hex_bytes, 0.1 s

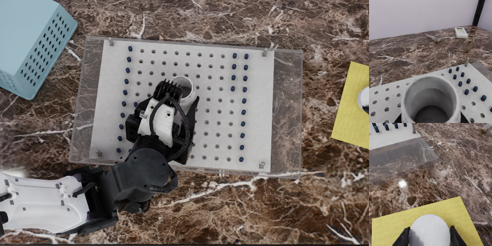R 311 829 275, -64 57 51, 58 -7 81, 43. L -15 787 265, 40 23 89, 91 -2 -41, 47. Camera 875, -1 96 27, 100 1 0

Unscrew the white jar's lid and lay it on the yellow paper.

7CD7E681C81A7F4824B5B7EC8128207F57F0811B01
